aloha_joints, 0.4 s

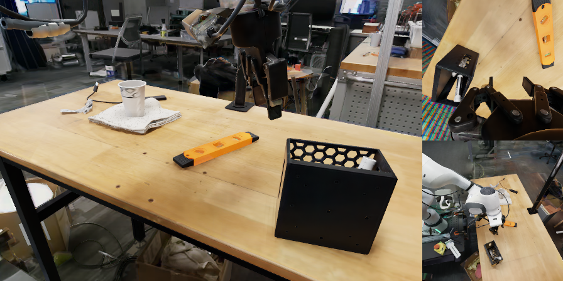R joints -21 -1 -1 -132 -11 145 34, 521 -227 158, 18 -19 -96, 74 67 1, 64. Camera 66 -368 327, 78 43 -45, 49 -87 3
[-0.365, -0.020, -0.020, -2.309, -0.193, 2.529, 0.590, 0.73]

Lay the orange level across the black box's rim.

[-0.317, 0.124, 0.042, -2.152, -0.081, 2.406, 0.392, 0.73]
